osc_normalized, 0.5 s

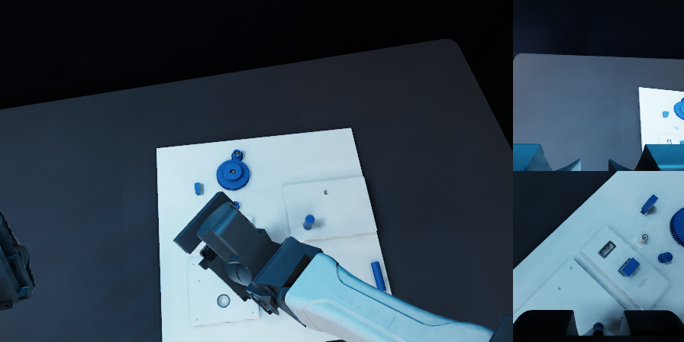R 305 -18 39, 38 29 -88, 61 -79 0, 9. L 340 247 251, 77 1 -64, 1 -100 -1, 31. Camera 152 -4 769, 41 -10 -91, -23 -97 0

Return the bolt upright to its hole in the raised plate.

[0.003, -0.029, 0.273, -0.021, 0.031, -0.068, 1.00, 0.000, 0.000, 0.000, 0.000, 0.000, 0.000, 0.16]
